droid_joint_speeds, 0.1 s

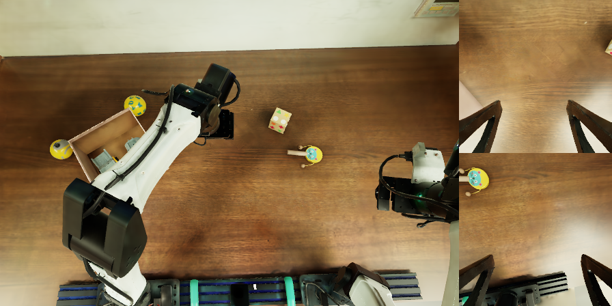R joints -29 62 62 -73 0 -20, 193 -353 196, 26 -14 -96, -15 -98 10, 95. L joints -28 110 94 -57 -6 -24, 392 63 134, 29 -4 -96, -3 -100 3, 75. Camera 71 25 792, 36 -1 -93, -3 -100 0

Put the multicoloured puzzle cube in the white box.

[0.00, 0.00, 0.00, 0.00, 0.00, 0.00, 0.00, -0.23, 0.24, 0.20, 0.21, -0.03, 0.10, 0.20]
